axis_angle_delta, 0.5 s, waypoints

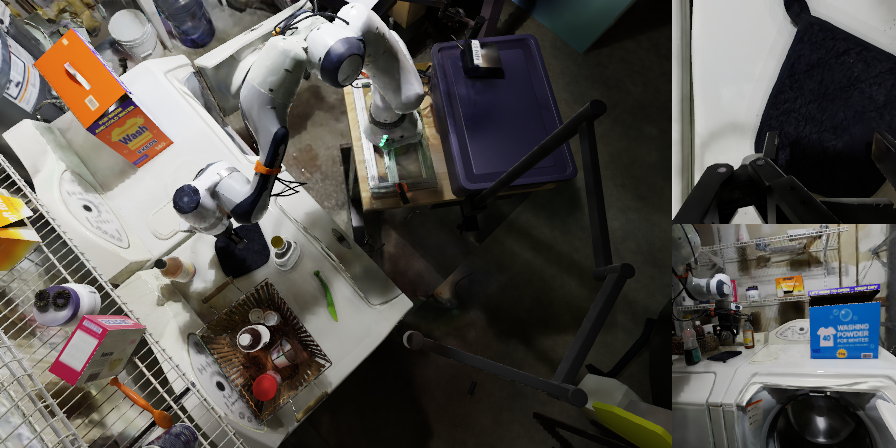R 560 367 83, -3 1 -100, -66 75 3, 66. Camera 272 660 1192, -4 -25 -97, -99 14 0

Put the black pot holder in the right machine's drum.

position: 1.5 2.3 -3.2; rotation: -0.47 -0.63 -0.62 2.5; gripper: 6.6
